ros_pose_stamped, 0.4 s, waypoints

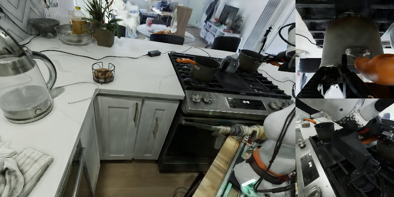R 242 -710 161, 59 -52 -62, 66 75 1, 52. Camera 201 600 472, 48 -62 -62, -70 -69 15
pose: {position: {x: 0.2422, y: -0.7095, z: 0.1607}, orientation: {x: 0.322, y: 0.841, z: -0.152, w: 0.407}}
gripper: {position: 0.0524}

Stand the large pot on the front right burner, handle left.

pose: {position: {x: 0.2395, y: -0.7101, z: 0.1547}, orientation: {x: 0.327, y: 0.839, z: -0.159, w: 0.404}}
gripper: {position: 0.0125}
